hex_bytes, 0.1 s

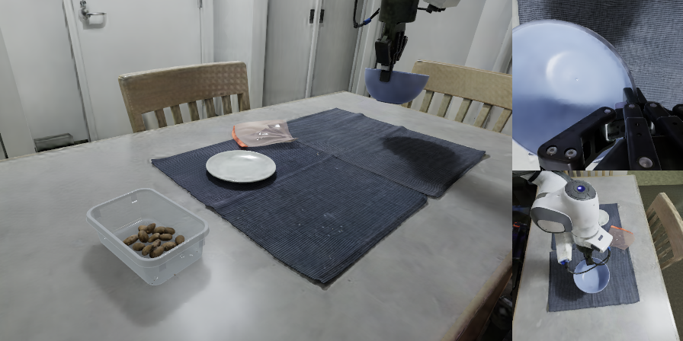R 306 146 786, 5 100 2, -65 5 -76, 3. Camera 314, 2 46 89, 100 -5 0

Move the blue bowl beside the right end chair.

80879681D82E7F3803FFF
